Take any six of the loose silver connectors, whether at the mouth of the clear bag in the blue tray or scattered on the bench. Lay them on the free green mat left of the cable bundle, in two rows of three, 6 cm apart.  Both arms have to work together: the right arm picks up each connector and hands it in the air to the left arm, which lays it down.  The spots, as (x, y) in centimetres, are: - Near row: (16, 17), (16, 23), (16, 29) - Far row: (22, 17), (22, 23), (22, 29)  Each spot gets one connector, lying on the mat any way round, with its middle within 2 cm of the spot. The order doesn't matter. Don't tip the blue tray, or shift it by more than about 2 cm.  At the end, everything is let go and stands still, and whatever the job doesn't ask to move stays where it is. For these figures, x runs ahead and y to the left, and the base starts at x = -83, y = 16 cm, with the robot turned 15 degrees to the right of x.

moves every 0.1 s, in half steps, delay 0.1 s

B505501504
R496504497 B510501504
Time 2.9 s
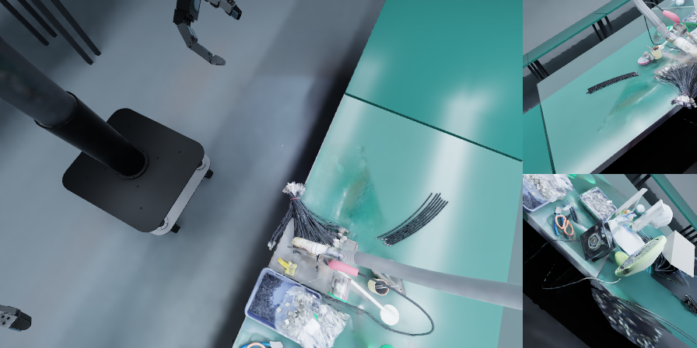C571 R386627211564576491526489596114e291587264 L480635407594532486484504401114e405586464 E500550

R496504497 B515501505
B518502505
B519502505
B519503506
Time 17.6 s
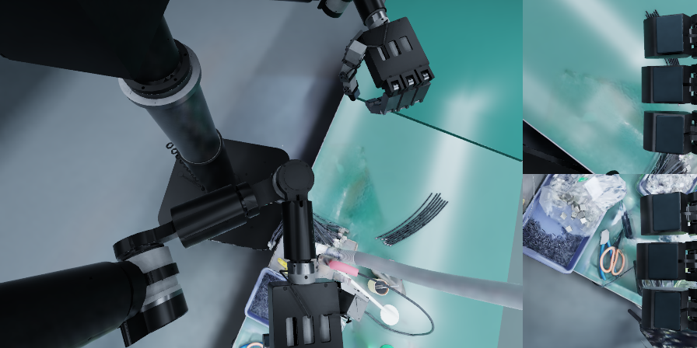C571 R520637217492599506560500580027e452603252 L567639345503599512581505442027e489592393 E500550

R500536500e502534502 L500534500e498534500
R502534500e502534502 L500534500e498534500
R500534500e502536502 L500534500e498534500
R500534500e500536500 L500536500e498536500
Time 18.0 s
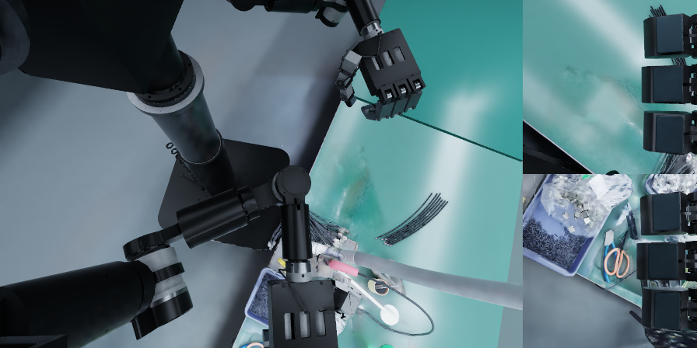C571 R520644217492599506560500580027e452610252 L567646345503599512581505442027e489599393 E500550

R500534500e502534500 L500536500e498534500
R500536502e500534502 L500534500e498534498
R500536500e500536502 L500534500e498534498
R500534500e502536500 L500534500e498536500
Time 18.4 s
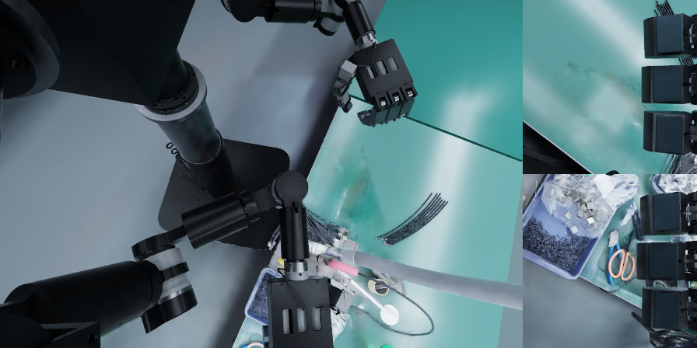C571 R520652217492599506560500580027e452618252 L567654345503599512581505442027e489607393 E500550

R500534500e502534500 L500534500e498536500
R500536500e500534500 L500536500e498534500
R500536500e500534500 L500536500e498534500
R500534500e500534502 L500534500e498534500
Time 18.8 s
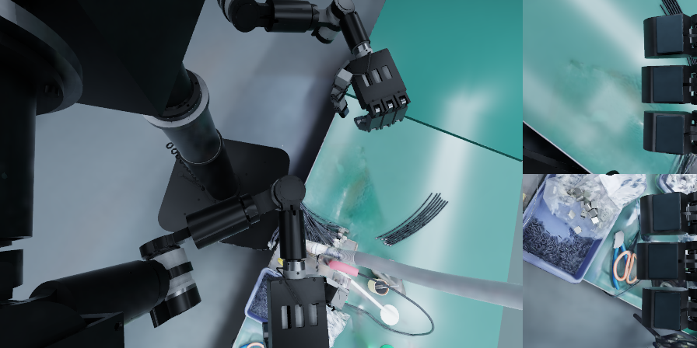C571 R520658217492599506560500580027e452624252 L567660345503599512581505442027e489613393 E500550

R500534500e500536502 L502534500e498534498
R500534500e502536500 L500534500e498536498
R500536500e502536500 L500534500e498536500
R500536500e502534500 L500536500e498534500
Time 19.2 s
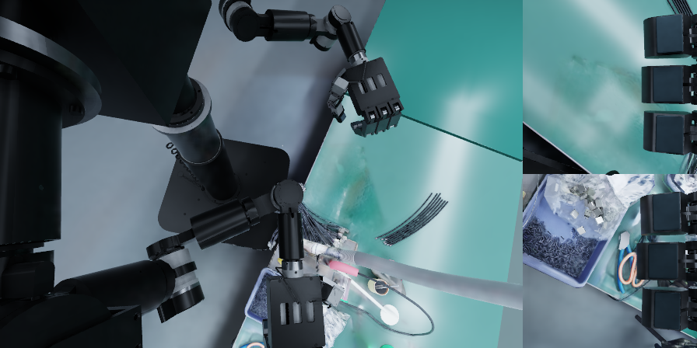C571 R520665217492599506560500580027e452632252 L567668345503599512581505442027e489620393 E500550

R500534500e502534502 L500536500e498534500
R500534500e500534502 L500534500e498534498
R500536500e502536502 L500534500e498534498
R500536500e502536500 L500534498e498536500
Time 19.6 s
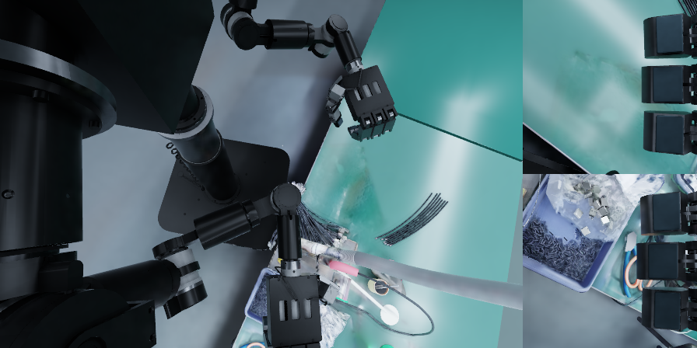C571 R520672217492599506560500580027e452638252 L567675345503599512581505442027e489627393 E500550

R500534500e502534500 L500534500e498536500
R500534500e502534502 L500534500e498534500
R500536500e502534502 L500534500e498534500
R500536500e502534502 L500536500e498534500
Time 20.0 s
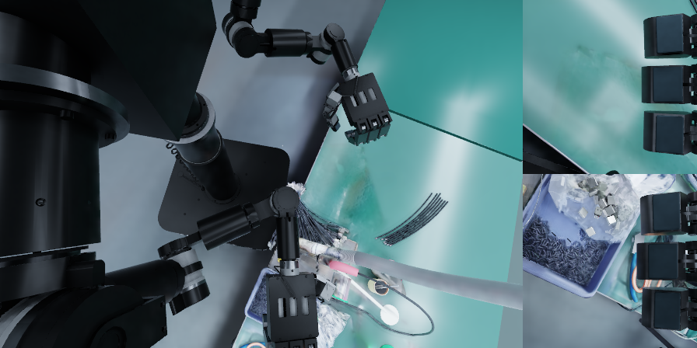C571 R520680217492599506560500580027e452646252 L567682345503599512581505442027e489635393 E500550

R500534500e502536502 L500536500e498534498
R500534500e502536502 L500534500e498536498
R500536500e502534502 L500534500e498536500
R500534502e502534500 L500534500e498534500
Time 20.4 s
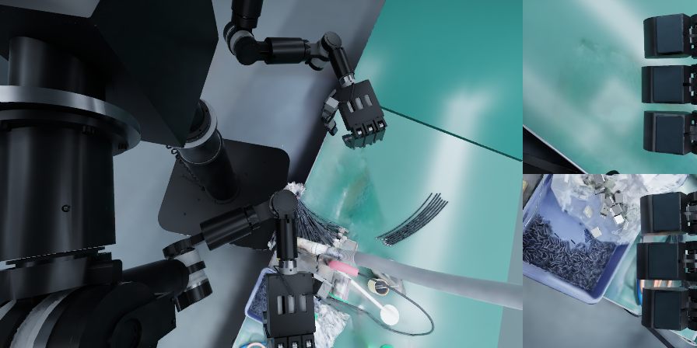C571 R520686217492599506560500580027e452653252 L567689345503599512581505442027e489641393 E500550

R500534500e502534500 L500534500e498534500
R502536500e500536502 L500536500e498536500
R500536500e500536502 L500536500e498536498
R500534500e500536500 L500534500e500534498
